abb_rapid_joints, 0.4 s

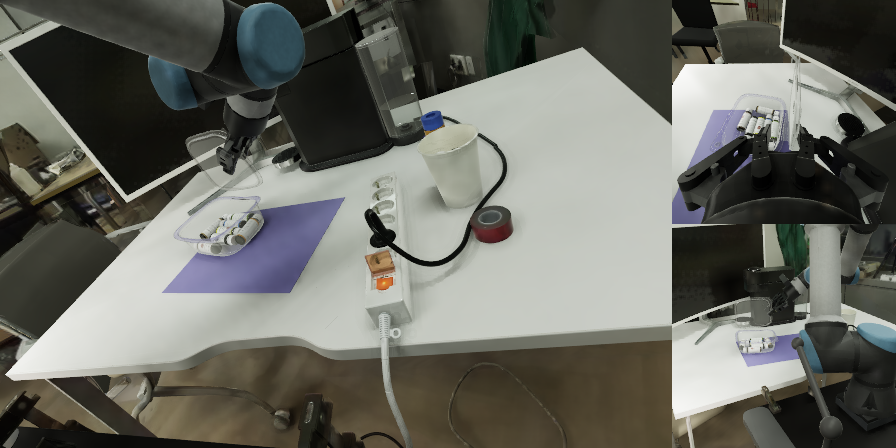R joints -207 -61 103 -121 -41 -113, 648 32 153, 23 73 -64, 97 -21 11, 40. Camera 40 -443 361, 76 42 -50, 24 -89 -39
MoveAbsJ [-206.8,-60.6,103.1,-121.4,-40.6,-113.0], vmax, fine, tool0;
g_MoveTo 40.1;

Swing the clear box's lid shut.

MoveAbsJ [-207.3,-63.6,107.9,-123.3,-41.0,-126.3], vmax, fine, tool0;
g_MoveTo 40.2;
